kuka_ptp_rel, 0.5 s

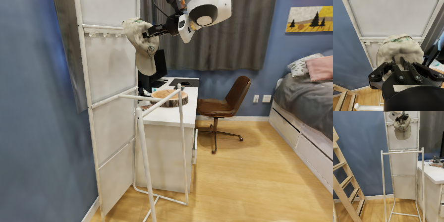R joints 6 9 7 -98 94 153 79, 769 211 545, 74 62 -25, 64 -77 0, 26. Camera 11 470 519, 84 -38 -39, -42 -91 -2

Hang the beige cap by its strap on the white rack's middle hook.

PTP_REL {A1 0.02, A2 0.03, A3 0.00, A4 0.07, A5 -0.07, A6 -0.01, A7 0.08}
GRIP(0.0)
